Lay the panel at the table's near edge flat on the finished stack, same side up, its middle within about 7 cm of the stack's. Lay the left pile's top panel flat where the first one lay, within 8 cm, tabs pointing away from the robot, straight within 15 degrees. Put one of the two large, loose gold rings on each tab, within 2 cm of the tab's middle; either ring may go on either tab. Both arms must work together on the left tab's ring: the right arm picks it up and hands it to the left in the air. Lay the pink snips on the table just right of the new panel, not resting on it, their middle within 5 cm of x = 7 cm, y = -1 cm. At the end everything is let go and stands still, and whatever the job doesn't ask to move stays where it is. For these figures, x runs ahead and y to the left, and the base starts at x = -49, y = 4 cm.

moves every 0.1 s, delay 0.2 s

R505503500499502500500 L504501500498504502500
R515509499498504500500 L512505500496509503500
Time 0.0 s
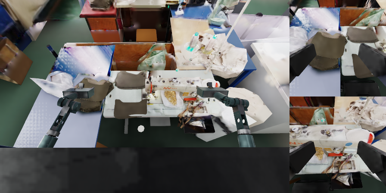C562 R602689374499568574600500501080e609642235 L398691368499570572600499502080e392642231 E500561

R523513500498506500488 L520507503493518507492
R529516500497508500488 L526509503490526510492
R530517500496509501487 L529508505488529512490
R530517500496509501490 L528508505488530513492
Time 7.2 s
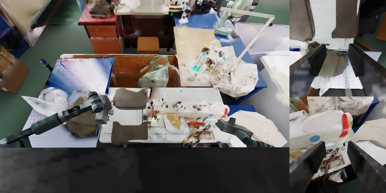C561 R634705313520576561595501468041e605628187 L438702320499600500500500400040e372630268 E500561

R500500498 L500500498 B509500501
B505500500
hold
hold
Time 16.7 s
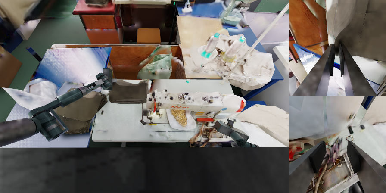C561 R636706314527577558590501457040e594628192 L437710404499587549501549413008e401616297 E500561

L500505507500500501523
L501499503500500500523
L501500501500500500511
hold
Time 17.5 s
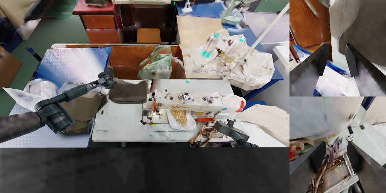C561 R636706314527577558590501457040e593628192 L437712408499587550500550413030e407612301 E500561

hold
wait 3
R501505501500502500500 L500493498
R502510502500505500500 L500486495
R502518505501506500500 L498477487500498499500
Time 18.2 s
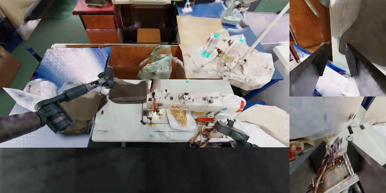C561 R636706315528576558590501457040e592628194 L438710408499586550501550414030e404613300 E500561

R503522508501506500500 L496471479499496499500
R502519507500503501500 L491476465495485495500
R502513506 L486483452491473492500
R502509504 L486487446490469491500
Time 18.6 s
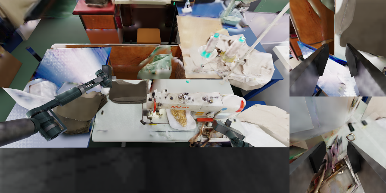C561 R637714318532576557587501450040e587630199 L436699399496588547512547413030e396619292 E500561

R501507503 L485489445490469491500
R501503502500500500461 L484490444489469491505
R500501501500500500461 L485490444489469491505
R500500500500500500482 L486490445490469491500
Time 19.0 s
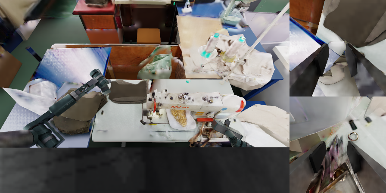C561 R639716318532576557587501450019e588632201 L429694376490595529557530424033e394627281 E500561

R500500500 L486490445490469491500
L486490446490469492500
L486490447490470492500
L490497461492478493500
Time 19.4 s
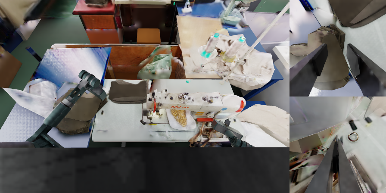C561 R639716318532576557587501450000e588632201 L422689352493599510589511456035e395633268 E500561

L494503476495484495500
L497509487497492498500
L499513492
L499509496
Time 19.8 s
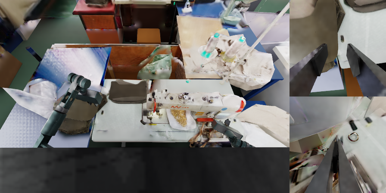C561 R639716318532576557587501450000e588632201 L419689341499600501598501479035e398636260 E500561

L499503498
hold
hold
hold
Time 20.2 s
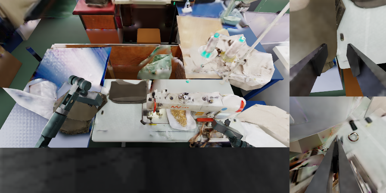C561 R639716318532576557587501450000e588632201 L419691339499600500598501479035e398636259 E500561

R500501500500500500539
R500501500500500500539
R500500500500500500522
hold
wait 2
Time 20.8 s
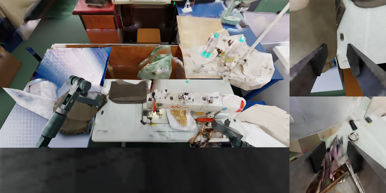C561 R639716318532576557587501450040e588631200 L419691339499600500598501479035e398636259 E500561

R499495498
R497490497
R495482493
R494475489
R495479490
R496486494
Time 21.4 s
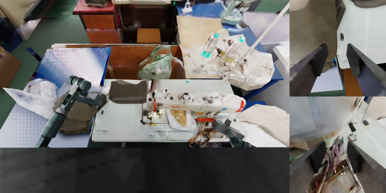C561 R637711317531576557587501450040e587630198 L419691339499600500598501479035e398636259 E500561

R498494497
hold
hold
hold
